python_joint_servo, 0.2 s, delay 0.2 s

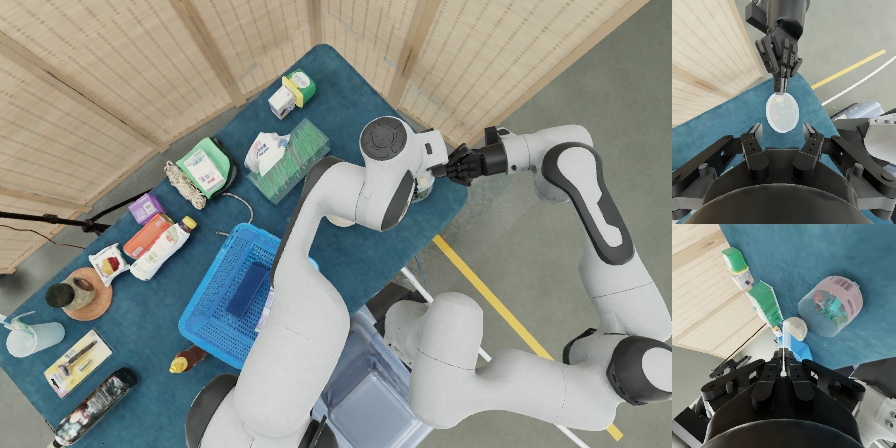R joints 36 -84 -102 -123 -19 101 -15, 297 -553 168, 46 83 -32, -68 10 -72, 3. L joints -50 41 -16 -73 -6 124 11, 333 -463 236, -15 -30 -94, -91 41 2, 65. Camera 288 -201 1016, 8 -6 -99, -62 -79 0
right.servo_j([0.625, -1.469, -1.781, -2.141, -0.326, 1.761, -0.268])
right.gripper.move(0.003)
left.servo_j([-0.868, 0.713, -0.285, -1.272, -0.112, 2.156, 0.191])
left.gripper.move(0.065)

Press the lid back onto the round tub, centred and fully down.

right.servo_j([0.712, -1.656, -1.826, -1.917, -0.339, 1.561, -0.891])
right.gripper.move(0.000)
left.servo_j([-0.932, 0.838, -0.260, -1.164, -0.077, 2.192, 0.155])
